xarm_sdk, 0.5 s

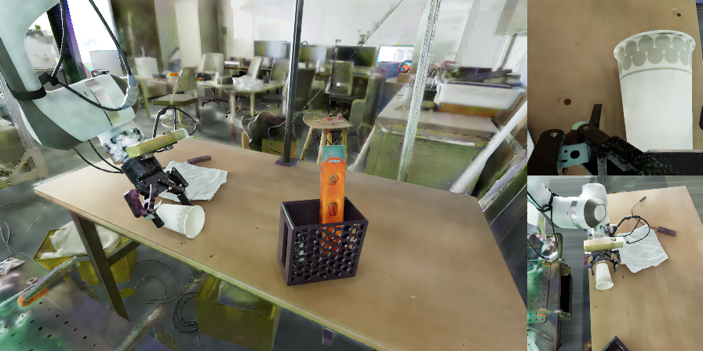R 409 53 29, 5 -60 -80, -100 -9 1, 88. Camera 65 -371 401, 78 43 -45, 50 -87 2
arm.set_servo_cartesian([408.7, 53.3, 28.7, 179.5, -37.1, -84.6])
arm.set_gripper_position(850)

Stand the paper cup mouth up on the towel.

arm.set_servo_cartesian([405.0, 51.2, 49.2, 179.6, 5.0, -84.4])
arm.set_gripper_position(846)
